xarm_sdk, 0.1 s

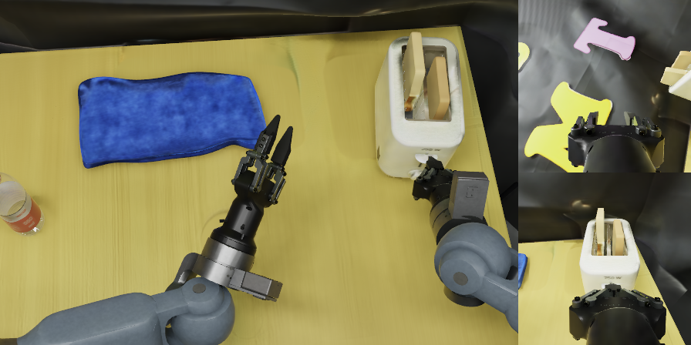R 530 -293 146, 75 -9 -65, -12 -99 0, 0. L 534 -35 306, 86 -45 24, 4 -40 -91, 49. Camera 116 29 1195, 37 -3 -93, -7 -100 0
right.set_servo_cartesian([530.4, -293.4, 146.0, 179.9, -49.3, -6.5])
right.set_gripper_position(0)
left.set_servo_cartesian([533.8, -35.5, 306.3, -75.3, -19.1, -122.6])
left.set_gripper_position(407)

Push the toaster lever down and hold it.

right.set_servo_cartesian([533.1, -291.4, 152.9, 180.3, -50.2, -6.7])
left.set_servo_cartesian([533.9, -35.4, 306.4, -75.3, -19.2, -122.6])
left.set_gripper_position(411)
